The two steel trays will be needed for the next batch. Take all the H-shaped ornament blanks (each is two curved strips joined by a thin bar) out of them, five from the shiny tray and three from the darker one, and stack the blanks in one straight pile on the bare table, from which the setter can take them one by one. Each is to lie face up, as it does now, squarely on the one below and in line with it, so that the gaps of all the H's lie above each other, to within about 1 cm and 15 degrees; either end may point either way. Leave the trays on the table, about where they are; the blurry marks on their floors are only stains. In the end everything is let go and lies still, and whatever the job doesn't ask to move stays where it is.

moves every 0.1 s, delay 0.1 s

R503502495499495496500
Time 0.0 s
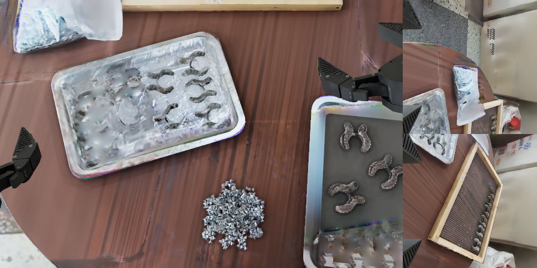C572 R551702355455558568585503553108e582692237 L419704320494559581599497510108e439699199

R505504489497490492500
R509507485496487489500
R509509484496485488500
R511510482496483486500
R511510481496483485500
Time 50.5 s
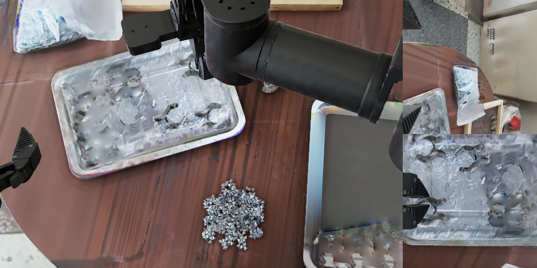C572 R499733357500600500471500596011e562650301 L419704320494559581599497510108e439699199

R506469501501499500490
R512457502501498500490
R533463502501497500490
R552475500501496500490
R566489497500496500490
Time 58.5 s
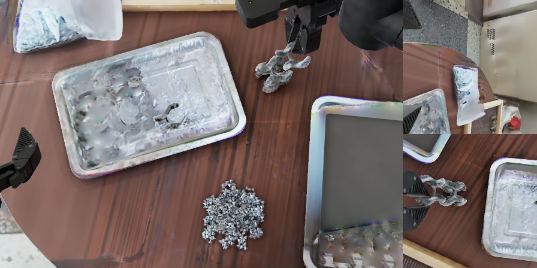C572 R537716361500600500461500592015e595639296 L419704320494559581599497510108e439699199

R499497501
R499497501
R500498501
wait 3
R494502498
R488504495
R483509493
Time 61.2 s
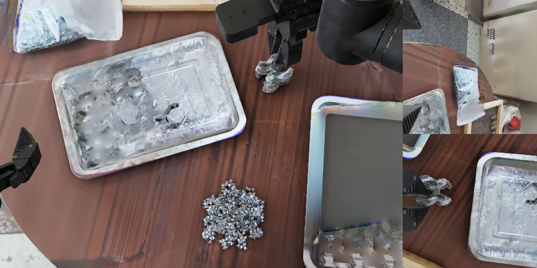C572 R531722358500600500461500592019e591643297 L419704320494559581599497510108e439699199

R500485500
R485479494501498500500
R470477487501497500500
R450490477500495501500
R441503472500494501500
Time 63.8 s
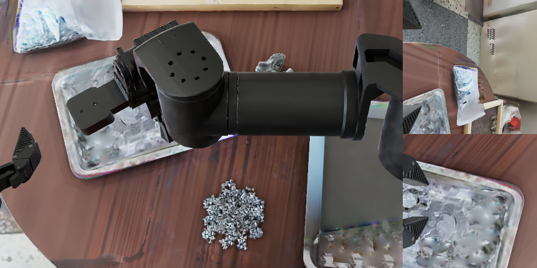C572 R480731332500600501449499586050e557651300 L419704320494559581599497510108e439699199

R501509499
R500505499
R500503499
hold
hold
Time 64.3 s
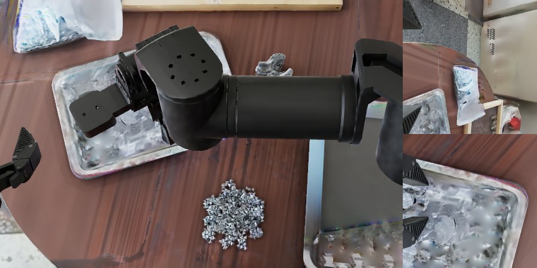C572 R480733332500600501449499586050e557652300 L419704320494559581599497510108e439699199

hold
R500500499500500500460
R500499499500500500460
R500499499500500500460
R500499500500500500464
R500492500500500499464
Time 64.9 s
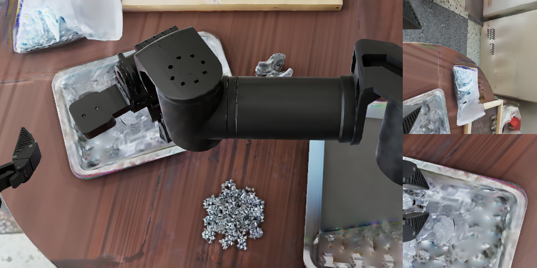C572 R480733332500600501449499586037e557652300 L419704320494559581599497510108e439699199

R501485500500500499464
R503467504500501500490
R508455506500502501490
R527458517501503501490
R545469523501504501490
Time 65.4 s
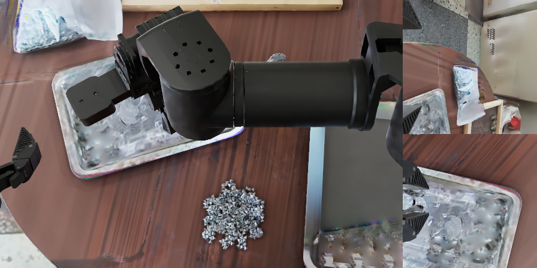C572 R484721332501600499450501586037e561647302 L419704320494559581599497510108e439699199

R559484528501505500490
R560491528501504500490
R562496527500504500490
R562496527500505500490
R556497524500505500490
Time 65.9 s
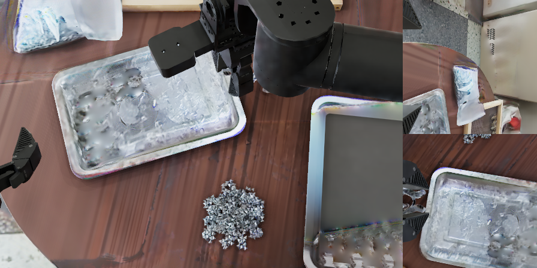C572 R512714346500600500456500590037e583641301 L419704320494559581599497510108e439699199

R550497522500504500490
R535498515
R523498511
R509499504
R504500502
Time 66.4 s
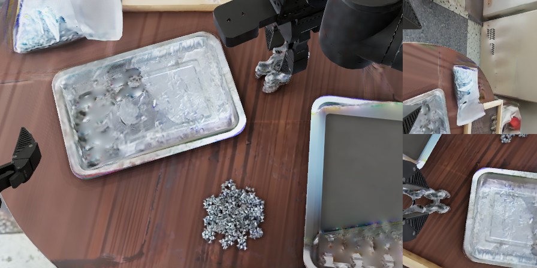C572 R530713354501600500459500591037e594638297 L419704320494559581599497510108e439699199

hold
hold
R494502497500502501490
R487504495
R482508492500502500490
R483511492
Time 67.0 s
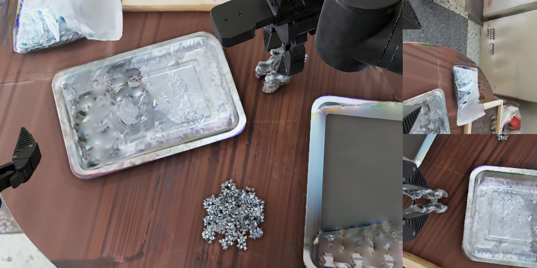C572 R528715353500600501462500592037e594639297 L419704320494559581599497510108e439699199

R490512494
R497511498
R500509500
R500508499
R500505499
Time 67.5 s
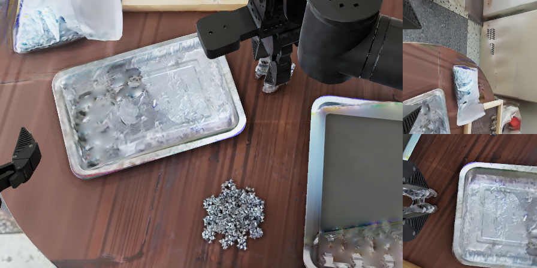C572 R524719351500600501463500593037e591642297 L419704320494559581599497510108e439699199

R500502500
hold
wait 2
R500500500500500500540
R500500500500500500540
R500492500500500500540
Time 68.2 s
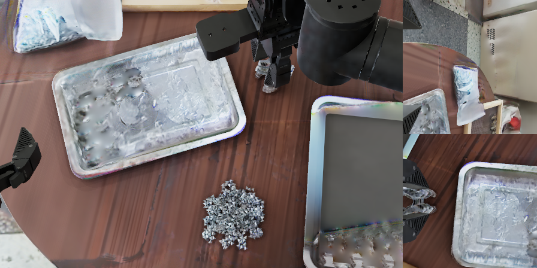C572 R524720351500600500463500593049e591642297 L419704320494559581599497510108e439699199

R500485500500500500540
R509467502500501500536
R518455502500501500526
R541464505502501501514
R559480503
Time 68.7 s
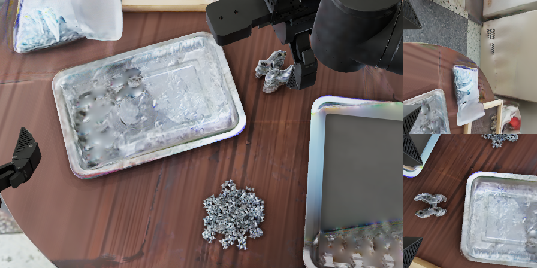C572 R530708351501600500462501593106e596637296 L419704320494559581599497510108e439699199

R566494501
R559498500
R541500499
R527500500
R511500499
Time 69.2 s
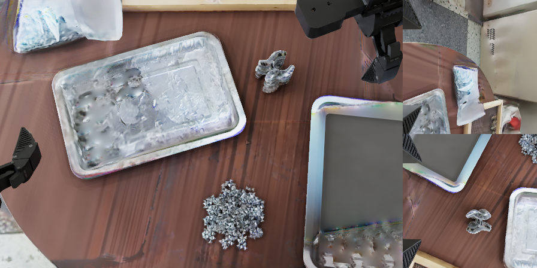C572 R555705351500600501463499593109e612631285 L419704320494559581599497510108e439699199

R505500500
hold
hold
hold
hold
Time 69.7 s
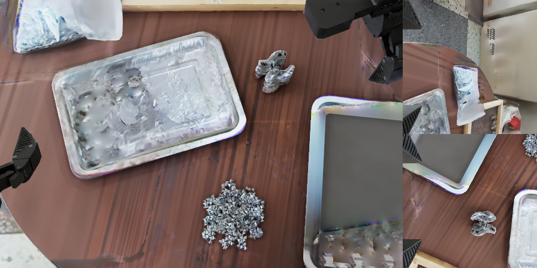C572 R557705351500600501463499593109e614631284 L419704320494559581599497510108e439699199

hold
hold
hold
hold
hold
